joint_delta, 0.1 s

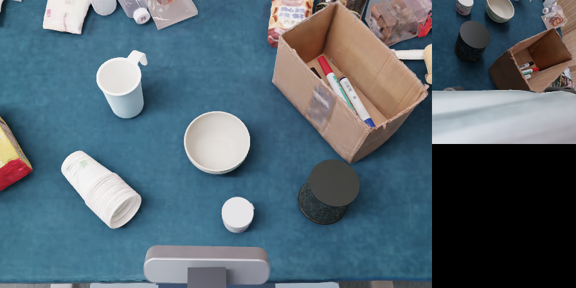R joints 0 -59 1 -102 -94 89 1, 304 -362 222, 37 59 -72, 88 3 48, 103, tips -19 69 137, -29 163 141, -34 76 91, -46 75 79, -60 76 58. L joints -1 -57 1 -97 94 90 -2, 285 408 218, 39 -47 -79, 89 0 45, 103, tips 7 69 136, 16 163 136, 25 79 87, 42 76 78, 55 79 64. Camera -7 -5 859, 42 1 -91, 4 -100 1

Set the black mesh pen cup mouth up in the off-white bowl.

R507500477475477476501500
